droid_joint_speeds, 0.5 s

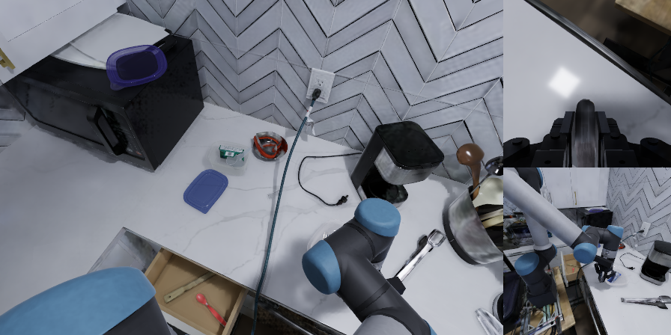R joints -211 -86 125 -122 -105 -246, 384 -151 103, -23 -16 -96, -58 81 1, 14. Camera 157 12 827, 53 24 -81, 41 -91 0

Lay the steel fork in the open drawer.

[0.06, -0.39, 0.07, 0.23, 0.07, -0.19, 1.00]
